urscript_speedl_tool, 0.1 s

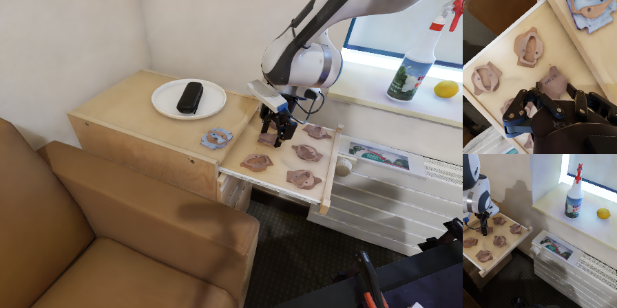R 151 515 636, -16 98 -8, -46 0 89, 73. Camera 492, 3 68 73, 100 -5 0

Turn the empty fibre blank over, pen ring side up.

speedl(in_tool([-0.006, 0.006, 0.007, -0.06, 0.90, 0.10]), a=5)
rq_move(94)
